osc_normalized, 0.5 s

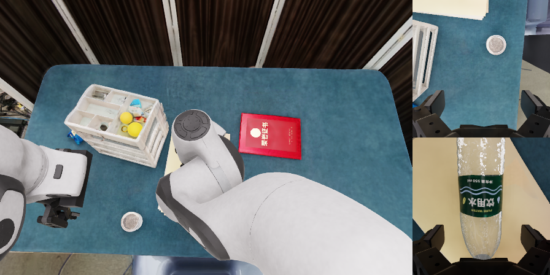R 429 -2 103, 0 0 -100, -62 -78 0, 85. L 325 249 306, -2 0 -100, -100 2 2, 85. Camera 243 -28 859, 35 0 -94, -1 -100 0

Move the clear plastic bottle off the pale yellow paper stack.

[-0.004, 0.002, -0.314, 0.000, 0.000, 0.000, -1.00, 0.000, 0.000, 0.000, 0.000, 0.000, 0.000, -1.00]
